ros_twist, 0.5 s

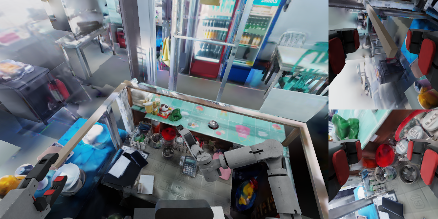R 615 -95 273, 75 8 -65, -55 -46 -69, 106. L 255 515 539, 93 3 -36, -36 0 -93, 106. Camera -79 59 1241, 70 -2 -71, -2 -100 1

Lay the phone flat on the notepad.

right_twist: {linear: {x: 0.041, y: -0.138, z: -0.001}, angular: {x: 0.51, y: 0.16, z: -0.76}}
right_gripper: {position: 0.106}
left_twist: {linear: {x: 0.000, y: 0.000, z: 0.000}, angular: {x: 0.00, y: 0.00, z: 0.00}}
left_gripper: {position: 0.106}
